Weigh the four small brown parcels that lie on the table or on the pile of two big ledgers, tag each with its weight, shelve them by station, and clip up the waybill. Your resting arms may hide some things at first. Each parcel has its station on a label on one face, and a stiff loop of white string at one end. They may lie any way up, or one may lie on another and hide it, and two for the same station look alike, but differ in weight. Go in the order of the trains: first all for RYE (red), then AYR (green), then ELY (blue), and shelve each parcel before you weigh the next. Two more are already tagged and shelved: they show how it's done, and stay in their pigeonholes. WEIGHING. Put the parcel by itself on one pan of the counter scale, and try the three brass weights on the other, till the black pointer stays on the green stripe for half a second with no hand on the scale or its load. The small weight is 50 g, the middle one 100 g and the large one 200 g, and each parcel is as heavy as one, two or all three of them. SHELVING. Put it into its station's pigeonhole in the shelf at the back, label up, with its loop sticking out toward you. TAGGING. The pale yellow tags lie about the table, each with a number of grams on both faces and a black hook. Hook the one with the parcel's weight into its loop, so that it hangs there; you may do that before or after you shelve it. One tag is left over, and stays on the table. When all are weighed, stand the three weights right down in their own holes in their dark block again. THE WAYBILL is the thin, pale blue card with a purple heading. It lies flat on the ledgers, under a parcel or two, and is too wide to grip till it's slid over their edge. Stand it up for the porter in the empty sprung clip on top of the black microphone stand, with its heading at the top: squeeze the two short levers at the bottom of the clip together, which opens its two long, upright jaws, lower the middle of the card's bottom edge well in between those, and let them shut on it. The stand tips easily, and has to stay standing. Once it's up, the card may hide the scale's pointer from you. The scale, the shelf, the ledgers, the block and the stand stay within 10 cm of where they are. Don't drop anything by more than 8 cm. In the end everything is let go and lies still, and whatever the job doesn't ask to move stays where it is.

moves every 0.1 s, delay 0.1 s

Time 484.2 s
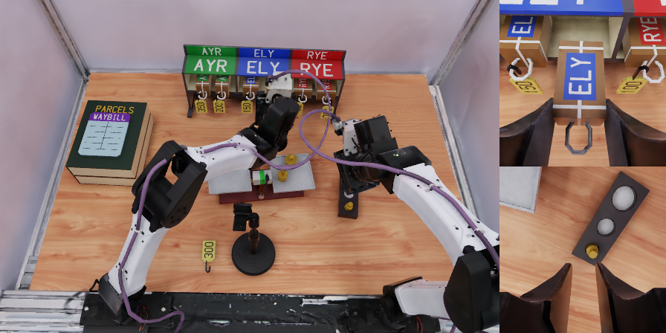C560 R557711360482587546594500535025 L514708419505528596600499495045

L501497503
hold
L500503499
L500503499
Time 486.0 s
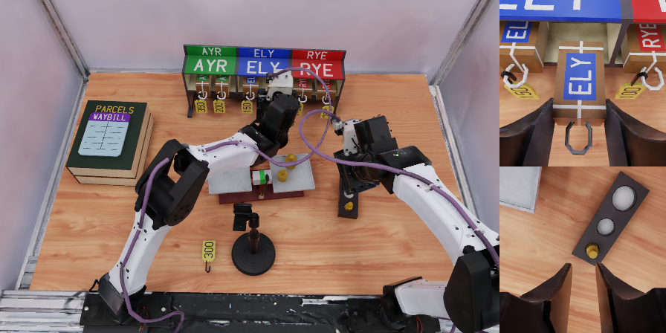C560 R557711360482587546594500535025 L515708422505528596600498495044

L497503523
L498502524
L499501524
L499501521499500503490
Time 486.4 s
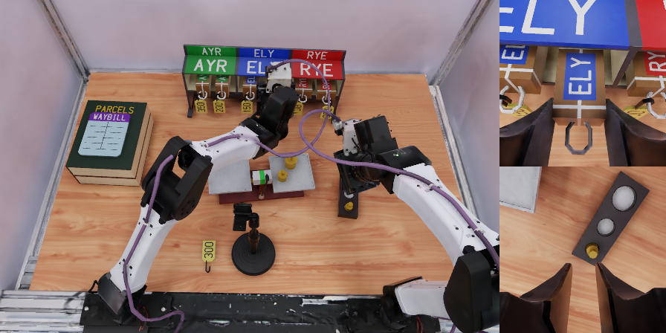C560 R557711360482587546594500535025 L514709429504527596600497497044

L499501519
L499502514500500503490
L499505511
L498506506
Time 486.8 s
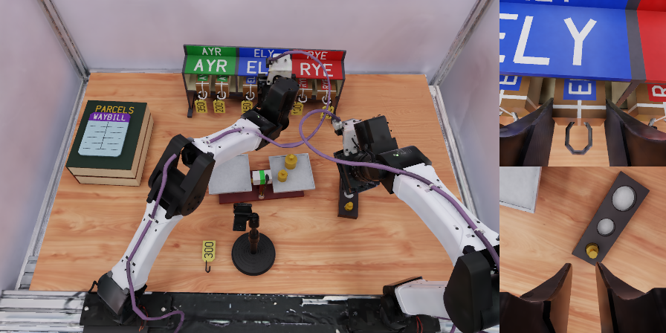C560 R557711360482587546594500535025 L515709435503526596600497498044

L498504504
L497504502
L497504502
L497504502
L497504502
L497504502
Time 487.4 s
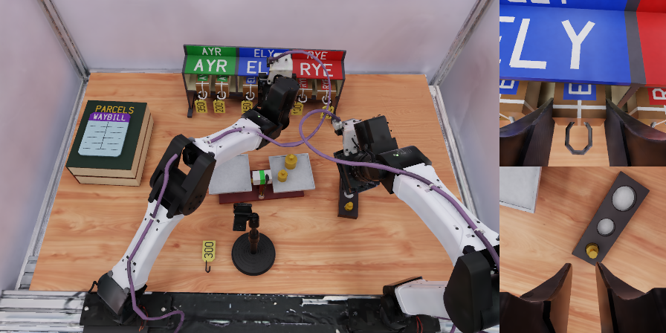C560 R557711360482587546594500535025 L515709436503526596600497498044

L497504502
L497504501
L498504500
L498504500
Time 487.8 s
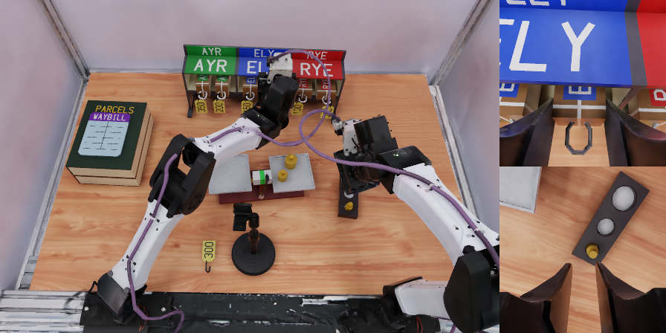C560 R557711360482587546594500535025 L515709436504526596600498497044

L498504500
L498504500
L498504500
L498504500
L498504500
L498504500
L498504500
L498504500499500500514
L498503499499500500510
L498504499499500500508
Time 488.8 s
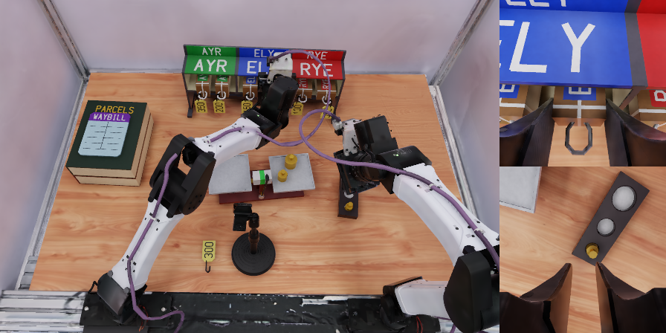C560 R557711360482587546594500535025 L515709437503526597600498497050

L501504497
L504505495
L503505495
L503505496
L503505496
L504502486500500500500
L505499477
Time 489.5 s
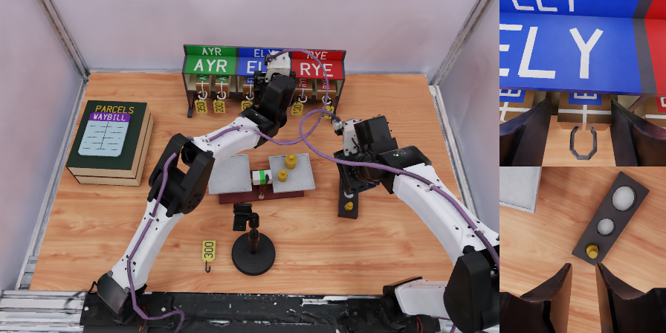C560 R557711360482587546594500535025 L514709438503525597600498498054

L504495465500501500500
L505484456501503500500
L495474454501509505500
L485456460504514507500
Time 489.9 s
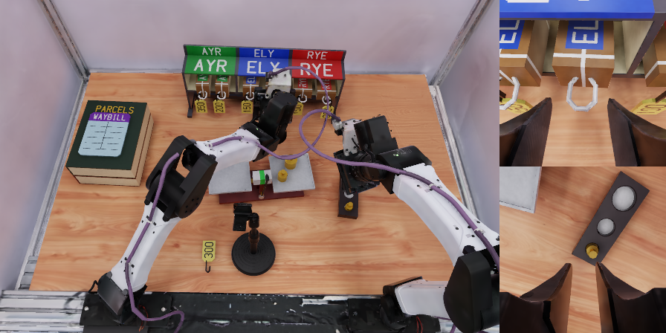C560 R557711360482587546594500535025 L513718427502531595600504496054

L465440463506523515500
L454433463506531522500
L447437462506536528500
L447443462505538531500
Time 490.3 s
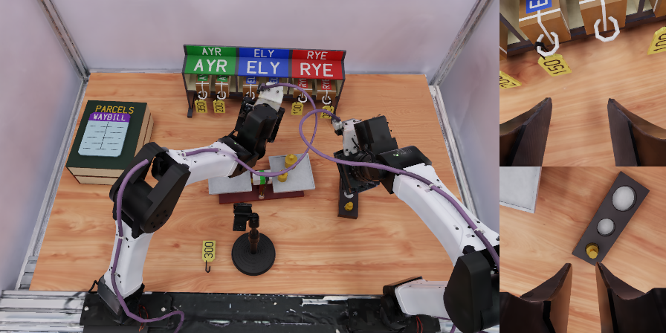C560 R557711360482587546594500535025 L500710412515535592595521477054

L455457457503540534500
L461473451500542538500
L464485446498542540500
L464493444497543541500
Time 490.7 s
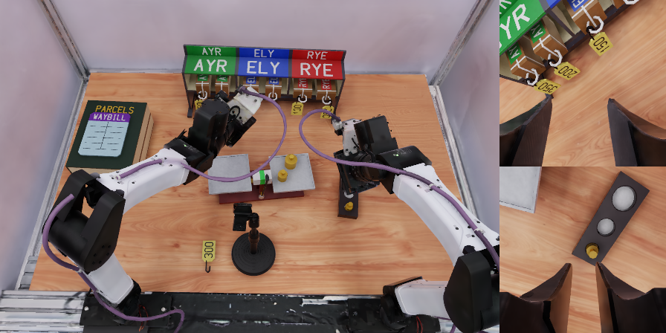C560 R557711360482587546594500535025 L482695401532539586573548451054

L462507435492543542500
L460519426487544544500
L463523424487544543500
L466522425489544542500
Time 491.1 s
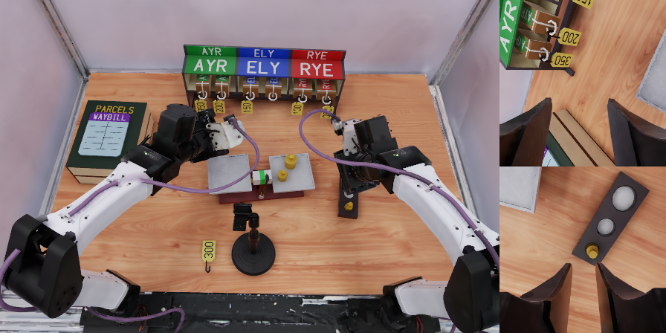C560 R557711360482587546594500535025 L469692385541557571528566431054

R493499501499501499500 L470520429491543540500
R486497503499502499500 L472519431494543539500
R472492506498503499500 L475521433495542538500
R462490507497503498500 L478524434496541538500
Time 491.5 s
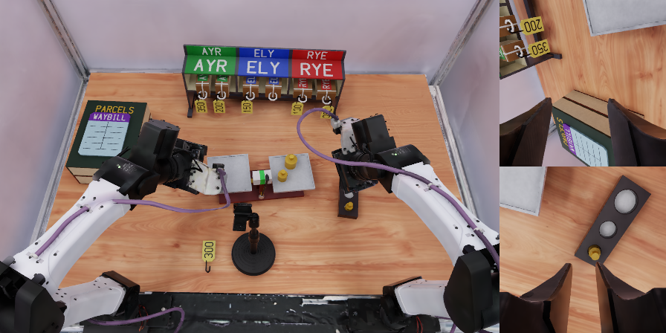C560 R555710361482587547594500535025 L460694367538575554476565428054

R452486509496504498500 L483528437497539539500
R447483510496505497500 L487530439499538539500
R443483513498505498500 L494536444501536539500
R442486515499505498500 L499540449503534538500
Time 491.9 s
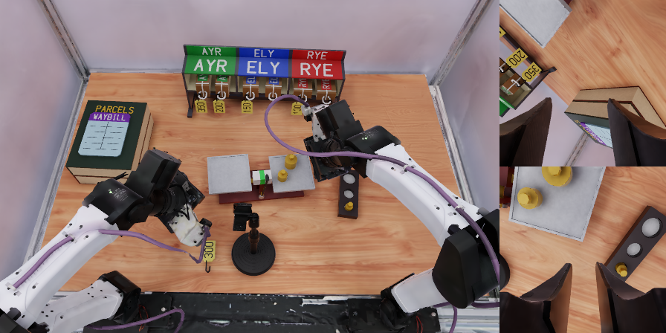C560 R537703366480586546593501538025 L457701350528586543431549446054

R451500515499505498500 L510548455504532535500
R460512515499505498500 L518554460504530533500
R480523509498505497500 L522555469503525529500
R492526505498504497500 L526553478502521525500
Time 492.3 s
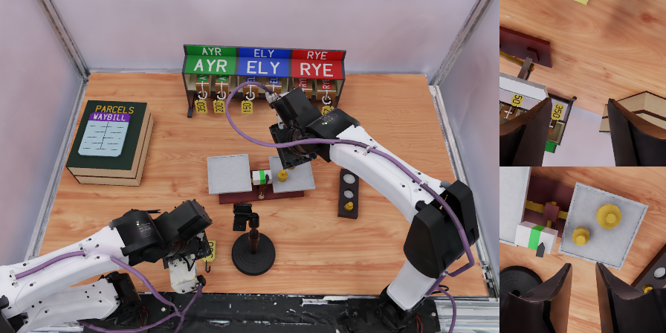C560 R520702371479586546592502538025 L464716334513592537404521481054

R498517504499503498500 L518541487501512517500
R500511502500503498500 L511530491500507511500
R501511500500502498500 L505513495501503505500
R502512500499502497500 L500506497
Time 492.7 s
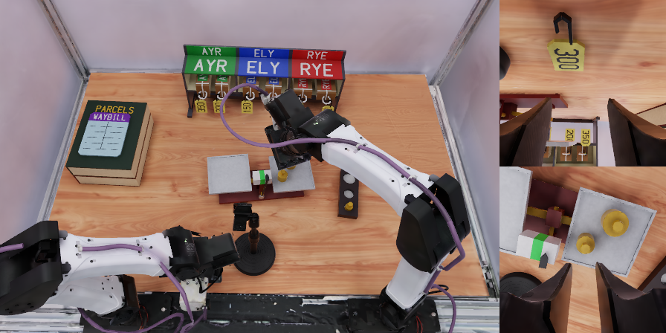C560 R518704372480586546593502537025 L470730329500594535400501497054

R502512499499502497500 L496502498
R503512499499502497500 L494501497
R502511498499502497500 L493502497499499503500
R502509498 L493502496499499503500
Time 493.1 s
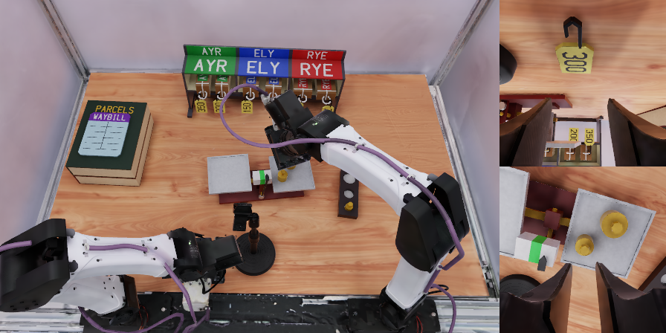C560 R519705372481587546593501536025 L471731330500593537400501498054

R500504499 L493502496499500503500
L493502497499500503500
L493502498499500503500
L495501499
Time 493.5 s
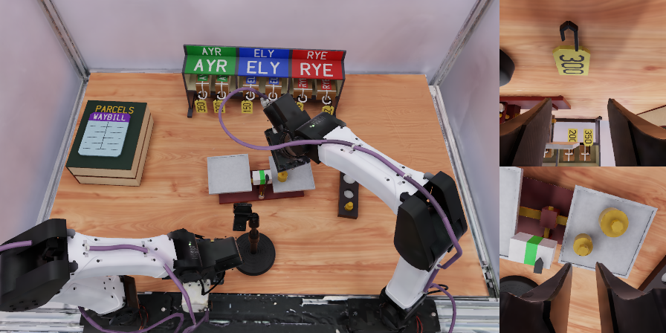C560 R519707372483587546594500535025 L470731329499593536400500498054

L498500499
hold
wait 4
R497511504501500501500 L510508502500501498500
R493521509502500502500 L519516503501501496500
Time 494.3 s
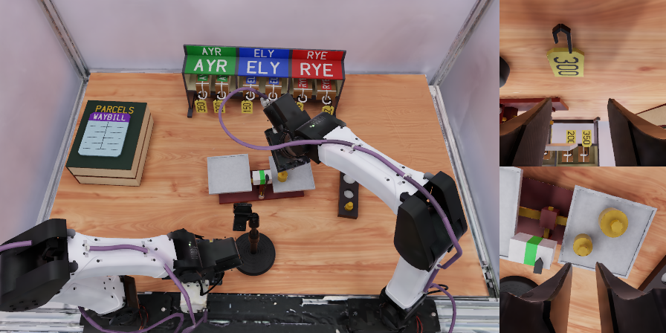C560 R519707372483587546594500535025 L469732329498593536400499497054

R495529507501500501500 L515523502500501498500
R498530505499500500500 L509524501500501499500
R499519503 L506514501
R498507504 L506506501501500497500
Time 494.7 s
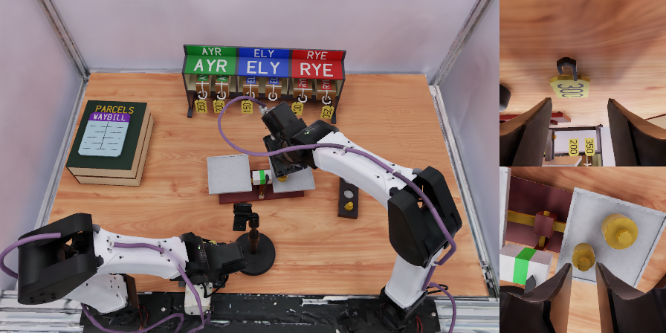C560 R518716373484588545594499535025 L470738329495594535400495498054

R498500504 L507504502501500496500
R499499503 L506507501501500497500
L505510501
L504512501
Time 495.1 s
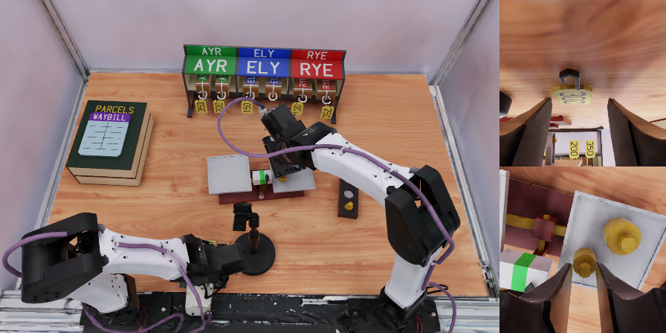C560 R518717374483587546594500535025 L471740329496593535400497498054

R501500501500500500474 L505508501
R501500500500500500474 L503508500
R501500500500500500484 L501507498
R501500500499500500488 L500507497497501500500
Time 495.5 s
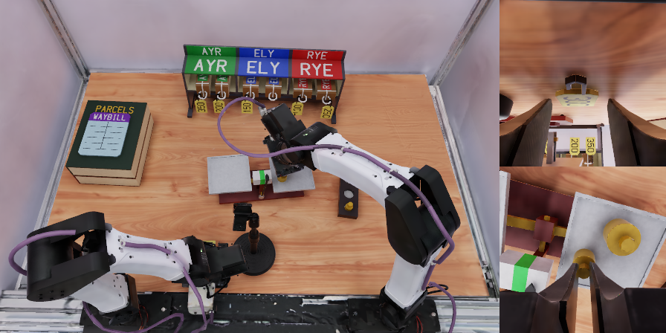C560 R518716374483587546594500535012 L472740330497592539400498498054

R501500500500500500488 L500507497497501500500
R500500500500499500488 L500507497497501500500
L500507497497501500500
L499507496496501500500
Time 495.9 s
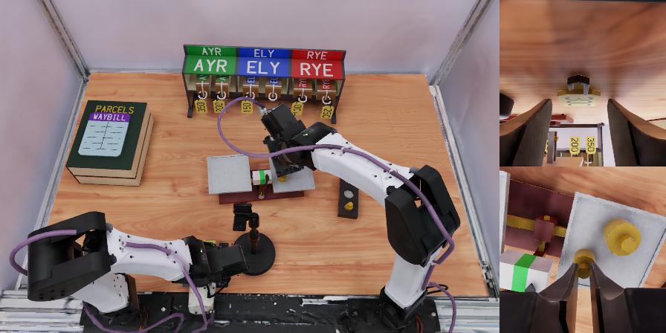C560 R518716374483587546594500535012 L472740330498592539400499498053

R499487501 L498507495496501501466
R497474502501500501490 L498506494496501501466
R498463501 L498506494496501501475
R499453500500500501490 L498506493495501501489
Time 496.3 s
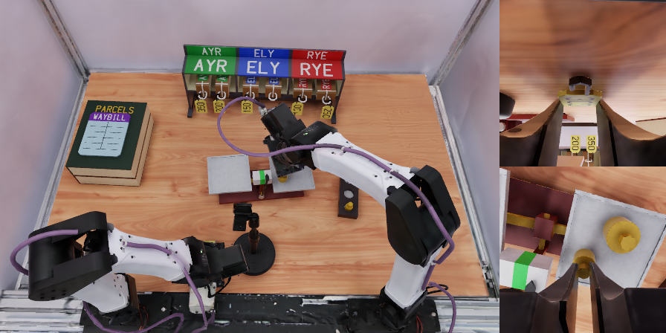C560 R518715373483587546594499535012 L473740331498592540400499498031

R500462500 L498506494495501501489
R502474497 L498506494495501501489
R503486495 L498506494495501501490
R503489496 L498506494495501501490
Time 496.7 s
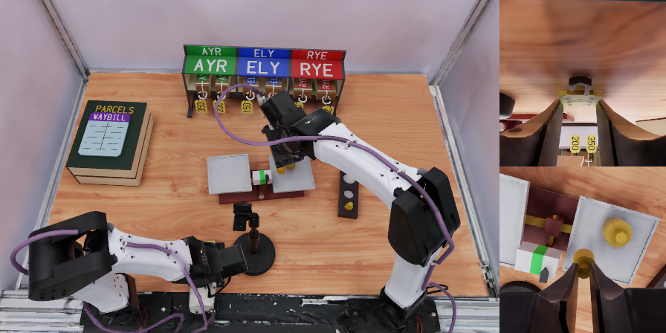C560 R517707374483587546594500535012 L473740331498592540400499498031

R501488499 L498506494495501501490
R500487500 L498506494495501501490
R499487501 L498506494495501501490
R499488502 L498506494495501501490
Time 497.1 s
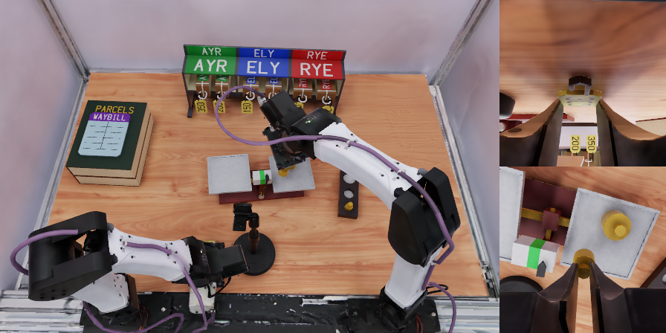C560 R518707373484588544594500535012 L473740331498592540400499498031

R499491501 L498506494495501501490
R500494500 L498506494495501501490
R500495500 L498506494495501501490
R500495500 L498506494495501501490
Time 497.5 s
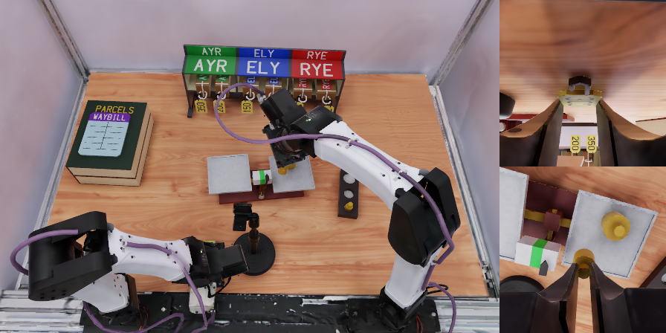C560 R517706373483588544594500535012 L473740331498592540400499498031

R500496501 L498506493495501501490
R500497501 L498506493495501501490
L498506494495501501490
L498506494495501501490
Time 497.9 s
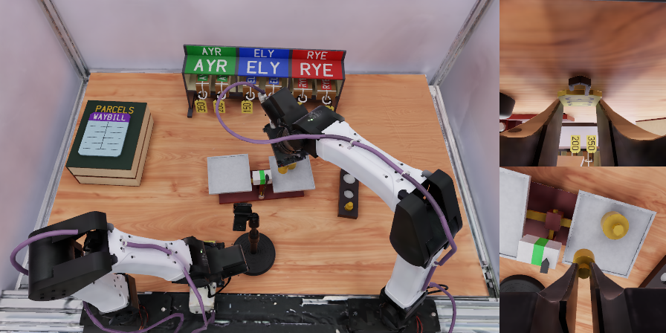C560 R517704373483587545594500535012 L473740331498592540400499498031

L498506494495501501490
R509497495500499500490 L489494493495500502490
R519493489500498500490 L480483493494499504490
R538490483500497500490 L468470500495493499490
R554492477499496499490 L458458512499487494490
R570503481499496498490 L455446529505478485490
